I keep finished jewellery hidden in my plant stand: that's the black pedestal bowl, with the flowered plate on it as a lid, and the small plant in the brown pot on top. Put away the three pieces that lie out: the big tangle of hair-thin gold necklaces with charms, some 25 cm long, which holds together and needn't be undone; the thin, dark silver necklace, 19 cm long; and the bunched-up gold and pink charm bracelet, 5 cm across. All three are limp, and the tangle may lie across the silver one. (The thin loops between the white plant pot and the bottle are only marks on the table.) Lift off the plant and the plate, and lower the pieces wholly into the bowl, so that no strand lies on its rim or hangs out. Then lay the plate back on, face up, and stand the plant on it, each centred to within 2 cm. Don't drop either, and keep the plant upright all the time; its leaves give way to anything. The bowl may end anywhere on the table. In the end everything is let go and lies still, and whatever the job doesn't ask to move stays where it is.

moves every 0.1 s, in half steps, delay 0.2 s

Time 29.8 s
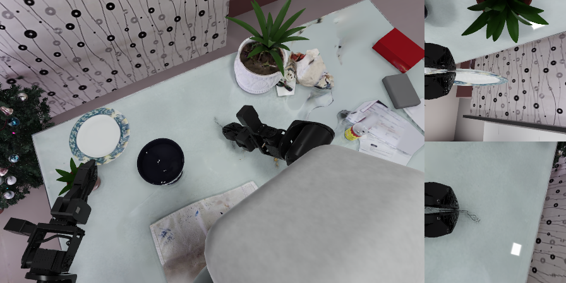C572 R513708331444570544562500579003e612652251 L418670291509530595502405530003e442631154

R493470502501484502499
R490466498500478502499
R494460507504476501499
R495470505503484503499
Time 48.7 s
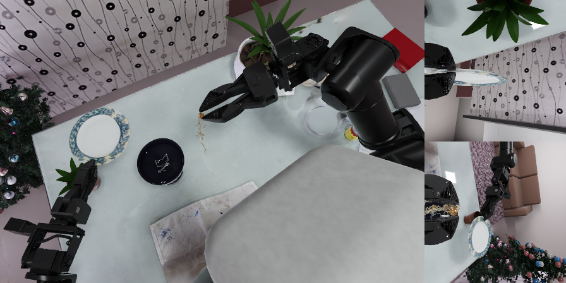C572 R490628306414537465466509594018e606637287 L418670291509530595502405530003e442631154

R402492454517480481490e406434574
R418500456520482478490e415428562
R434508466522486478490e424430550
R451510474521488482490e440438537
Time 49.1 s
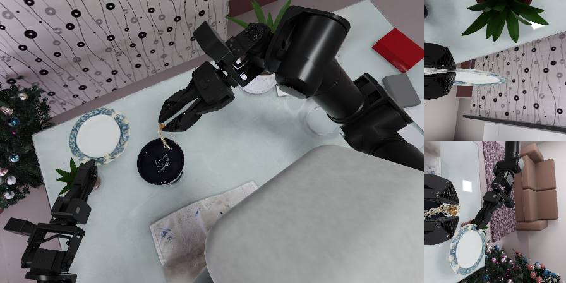C572 R470627297425552459455505589018e588626302 L418670291509530595502405530003e442631154

R469512484518492486490e457450525
R481506491511496490490e474468514
R493500496505498495490e486486505
R497500497
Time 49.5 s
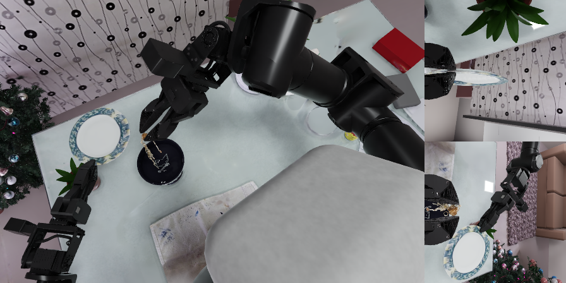C572 R463629294433564462450500587018e579616308 L418670291509530595502405530003e442631154

hold
R499498496
R499498498
R499498498
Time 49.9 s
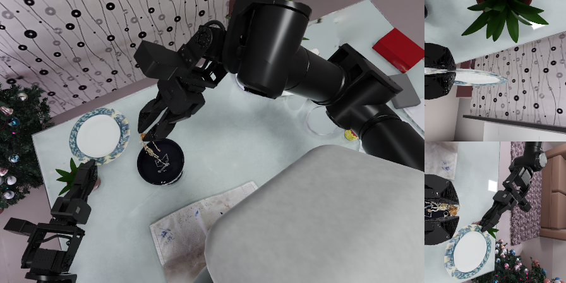C572 R463629294434565462450500587018e577615308 L418670291509530595502405530003e442631154

hold
hold
hold
hold
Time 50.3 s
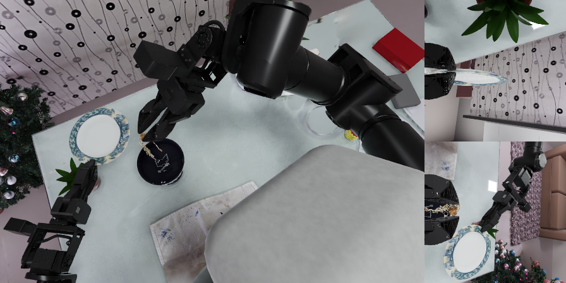C572 R463629294434565462450500587018e577615308 L418670291509530595502405530003e442631154

hold
hold
hold
hold
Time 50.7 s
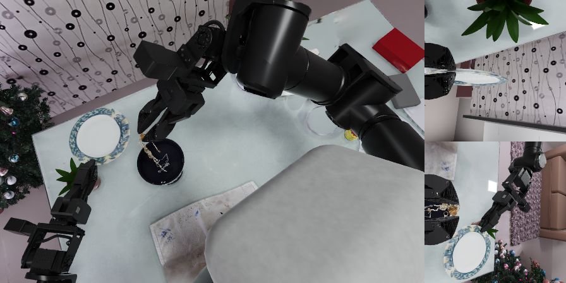C572 R463629294434565462450500587018e577615308 L418670291509530595502405530003e442631154

hold
hold
hold
hold
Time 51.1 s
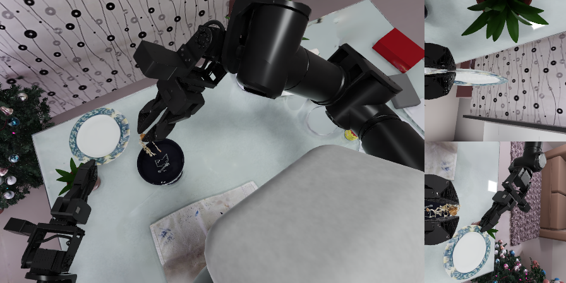C572 R463629294434565462450500587018e577615308 L418670291509530595502405530003e442631154

hold
hold
hold
hold
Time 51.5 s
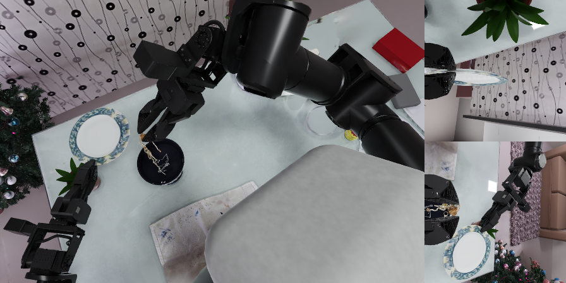C572 R463629294434565462450500587018e577615308 L418670291509530595502405530003e442631154

hold
hold
hold
hold
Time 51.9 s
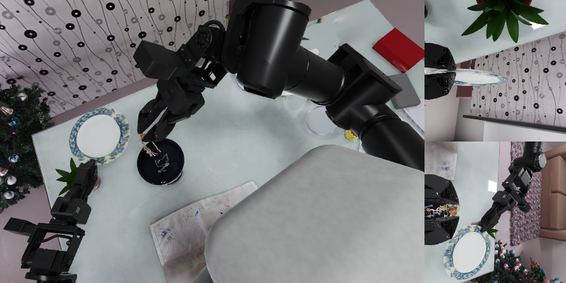C572 R463629294434565462450500587018e577615308 L418670291509530595502405530003e442631154

hold
hold
hold
hold
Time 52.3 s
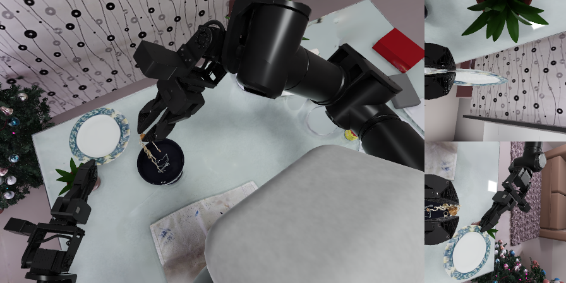C572 R463629294434565462450500587018e577615308 L418670291509530595502405530003e442631154

hold
hold
hold
hold
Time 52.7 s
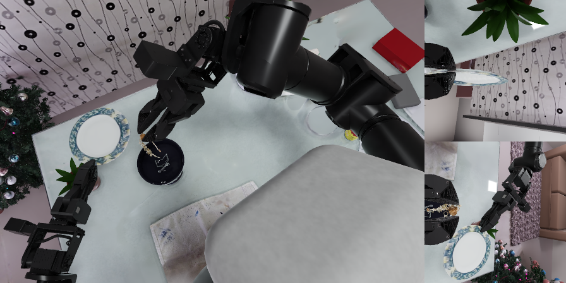C572 R463629294434565462450500587018e577615308 L418670291509530595502405530003e442631154

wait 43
R496524501500502498490e503506497
R485590505504504493490e504516493
R481674504504508482490e508528485
R494738499506510475490e510536482
R514752491508510473490e513538480
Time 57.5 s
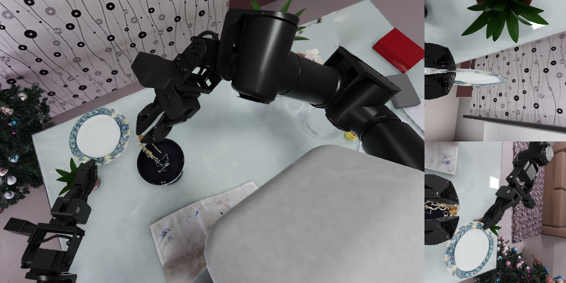C572 R459645296435568467453498588018e578618307 L418670291509530595502405530003e442631154

R534724486508508477490e515534481
R538656486504504482490e513522487
R522568493500502492490e505510495
R506516499
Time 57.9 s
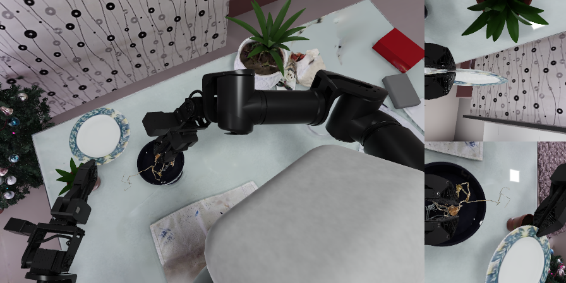C572 R462686294443578474458499591018e579623304 L418670291509530595502405530003e442631154

R504504501
R504504501
R504502501
hold
